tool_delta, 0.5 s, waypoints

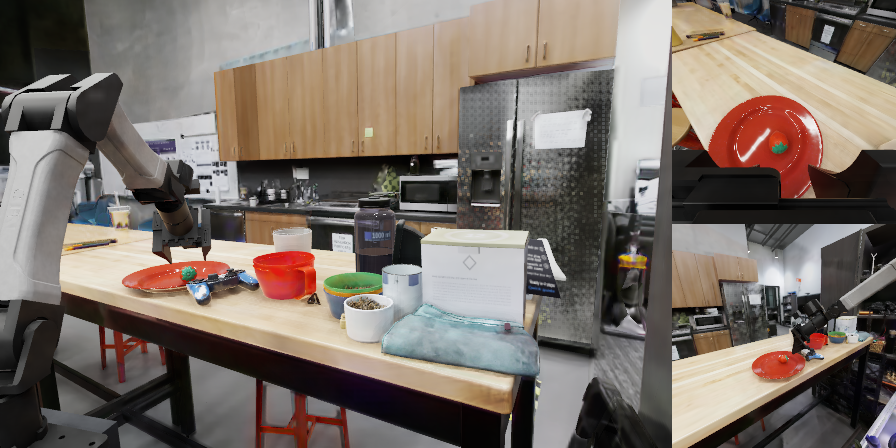R -360 203 904, -17 58 80, 98 -1 21, 74. Camera 279, -1 15 99, 100 4 0

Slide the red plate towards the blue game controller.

R510479402483494515499
